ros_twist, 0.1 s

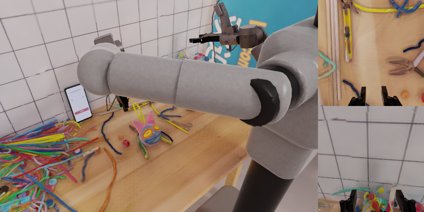R 574 -238 254, 95 13 -28, 13 -99 0, 70. L 535 215 83, 5 -15 -99, -99 9 -7, 27. Camera -137 569 645, 62 -50 -60, -63 -78 0

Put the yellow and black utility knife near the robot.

right_twist: {linear: {x: 0.000, y: 0.000, z: 0.000}, angular: {x: 0.00, y: 0.00, z: 0.00}}
right_gripper: {position: 0.070}
left_twist: {linear: {x: 0.117, y: -0.213, z: -0.035}, angular: {x: -0.44, y: 0.06, z: -0.18}}
left_gripper: {position: 0.028}
